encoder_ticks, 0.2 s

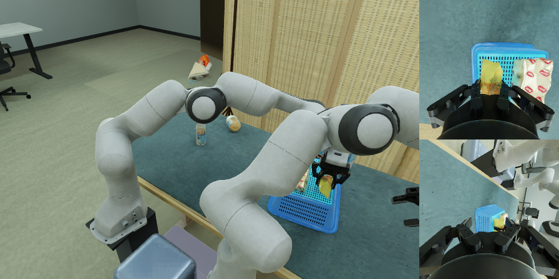R joints -15 43 -47 -84 42 62 56, 406 -567 225, -17 75 -64, -14 62 77, 85. L joints -35 54 -25 -63 22 113 64, 500 -336 132, 0 0 -100, -22 97 0, 40. Camera -369 -435 856, 65 50 -57, 61 -79 1
1878,2532,1508,1094,2522,2758,2685,85,1654,2665,1760,1333,2297,3331,2771,40

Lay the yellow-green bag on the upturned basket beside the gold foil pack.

1878,2532,1508,1094,2522,2758,2685,85,1654,2665,1760,1333,2297,3331,2773,80
